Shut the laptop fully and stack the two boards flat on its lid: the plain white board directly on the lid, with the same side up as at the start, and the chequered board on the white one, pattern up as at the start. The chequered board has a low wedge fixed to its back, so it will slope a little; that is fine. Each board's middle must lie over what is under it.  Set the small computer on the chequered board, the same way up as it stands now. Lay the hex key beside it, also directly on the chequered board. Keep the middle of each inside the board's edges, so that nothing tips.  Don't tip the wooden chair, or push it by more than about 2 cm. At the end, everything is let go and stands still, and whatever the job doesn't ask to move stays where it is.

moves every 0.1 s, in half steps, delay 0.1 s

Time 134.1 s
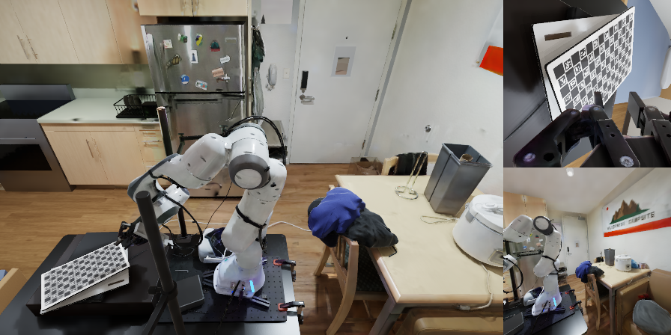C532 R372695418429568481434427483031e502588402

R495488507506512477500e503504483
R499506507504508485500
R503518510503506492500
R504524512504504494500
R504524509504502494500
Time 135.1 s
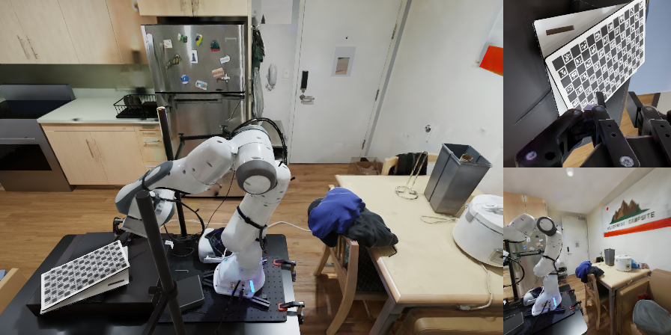C532 R372695419435574486427433484030e504588400

hold
R496496500
R495496498
R495496498
R497496499
R497498499
hold
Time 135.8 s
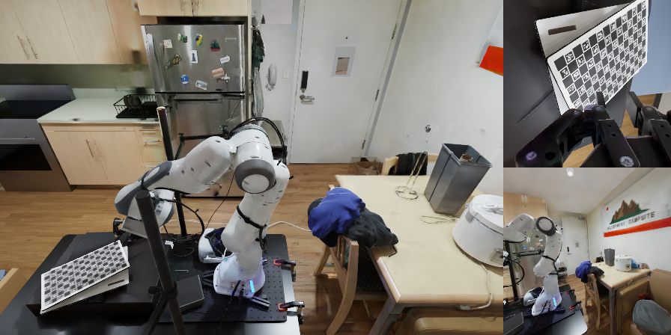C532 R372695419435575486427433484030e503588400

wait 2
R499500498e500500500
R501504493502492499500e499500503
R504508485505484497500e499500503
R507514474511470495500e498500505
R512522461513458491500e498498505
R520530452518448487500e499498507
R532538448519440484500e499498507
R546546448521434480500e500498509
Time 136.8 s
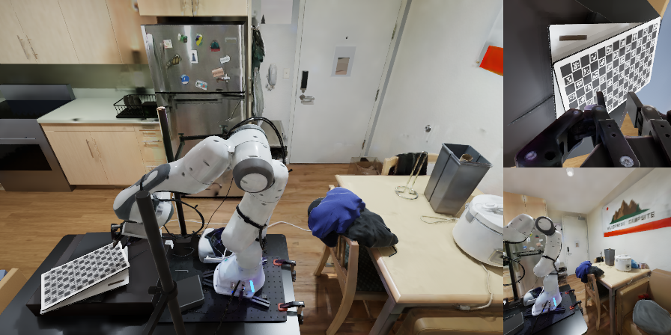C532 R373698413444580480430440461030e502588401

R561552452524430477500e503498510
R577560457525426474500e503498510
R589564464525424470500e504498509
R602566476526422467500e504498509
R610564487528422466500e504498509
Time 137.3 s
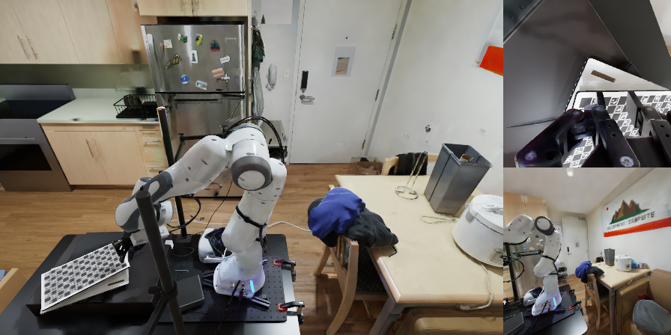C532 R386710405472593475450464421030e500588403

R614560501527424464500e504498509
R618556512527428464500e506498508
R617548524527432464500e506498508
R613542533525438465500e506498508
R604534537523444466500e505500506
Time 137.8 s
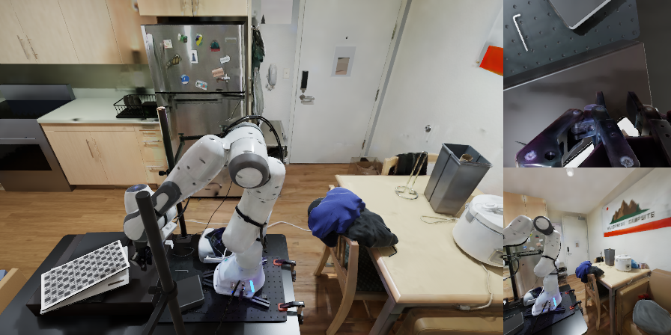C532 R402719408500599486479486403030e499587404

R592526541521450470500e507500505
R580518538518458473500e506500504
R566510534513466478500e508500503
R550506524508476485500e510500502
R537502515504484489500e510500502
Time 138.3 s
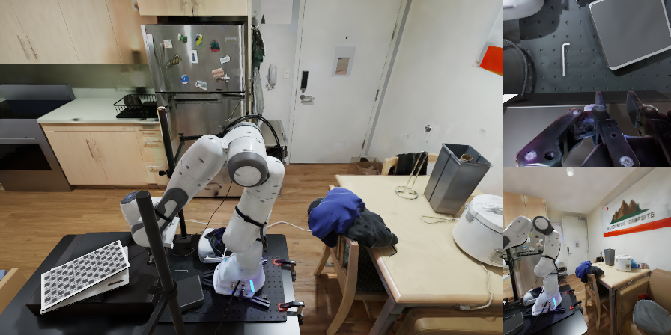C532 R414723414516599500501500400030e499587405

R529500508501490493500
R524498504501492493500
R521498503499492494500
R521498503500494496500
R520498504500494496500
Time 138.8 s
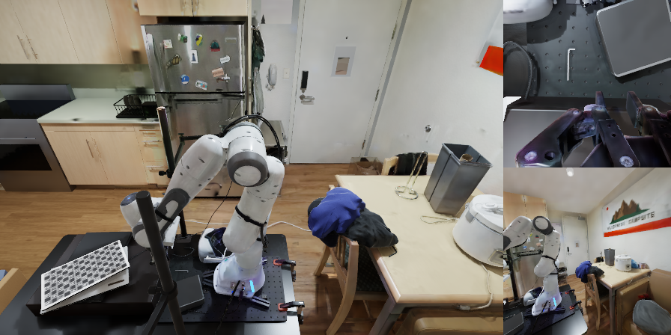C532 R415723415518598501504500400030e499587405

R518498504
R513496503
R508496503
R504496503
R502496504
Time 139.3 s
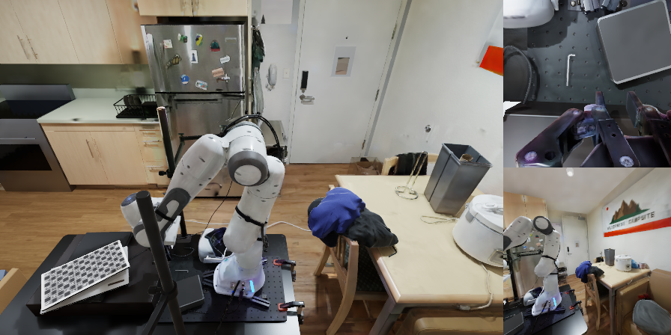C532 R417723415519598501506499400030e499587406

R502496504
hold
hold
hold
hold
